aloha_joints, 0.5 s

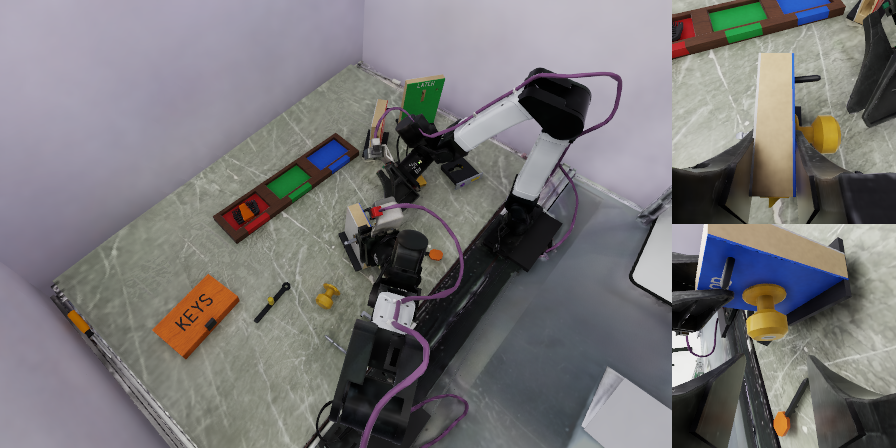R joints 15 92 35 11 -63 17, 239 -75 94, 8 95 -31, 49 -30 -82, 55. L joints -66 76 26 30 -39 -12, 231 29 127, 87 -42 -26, -43 -90 0, 30. Camera -47 446 939, 36 -41 -84, -75 -67 0
[-1.154, 1.326, 0.447, 0.532, -0.676, -0.210, 0.33, 0.264, 1.614, 0.618, 0.199, -1.105, 0.300, 0.61]

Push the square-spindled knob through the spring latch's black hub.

[-1.230, 1.267, 0.553, 0.107, -0.926, -0.486, 0.00, 0.262, 1.584, 0.648, 0.149, -1.116, 0.261, 0.61]
